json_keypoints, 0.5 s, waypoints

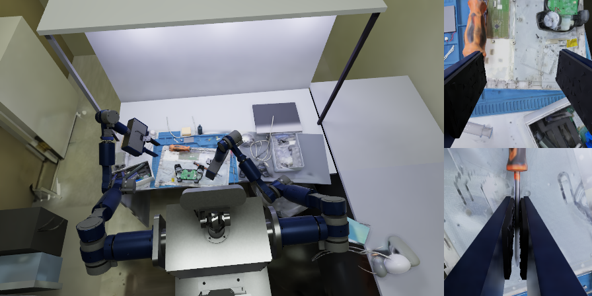R 409 -6 23, 9 15 -99, 85 -53 0, 3. L 500 271 140, -6 -52 -85, -99 12 0, 54. Camera -172 -12 1258, 50 -3 -86, -9 -100 -1
{"right": {"points": [398.2, -23.5, 140.8, 399.4, 0.1, 22.6, 419.2, -12.2, 22.7]}, "left": {"points": [507.1, 333.9, 241.9, 463.2, 275.7, 139.6, 536.8, 267.1, 139.8]}}

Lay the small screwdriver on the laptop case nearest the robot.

{"right": {"points": [418.1, -31.7, 140.6, 415.1, -9.5, 22.3, 434.2, -15.5, 22.4]}, "left": {"points": [507.0, 333.9, 242.2, 463.2, 275.8, 139.9, 536.7, 267.2, 140.0]}}
